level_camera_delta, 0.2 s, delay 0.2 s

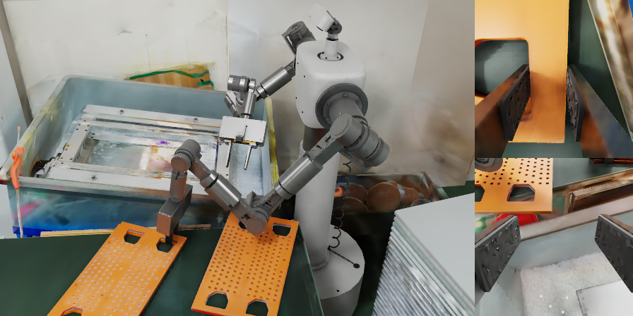R -3 1053 1497, -19 63 -75, -97 0 24, 60. L -218 1160 1234, -17 98 5, 32 1 95, 27. Camera 1180, 0 56 83, 100 0 0

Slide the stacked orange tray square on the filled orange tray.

R500500500500500500501 L499491499502500499473
